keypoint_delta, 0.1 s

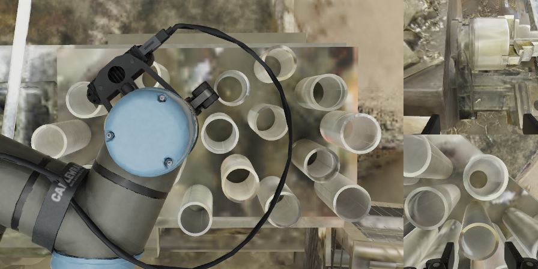R -57 819 -38, 0 100 0, 76 0 65, 58. L -1133 567 -336, 0 88 48, 100 0 0, 88. Camera 1008, -2 100 -7, 100 2 0

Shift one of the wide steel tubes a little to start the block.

R501504500496499497503500503
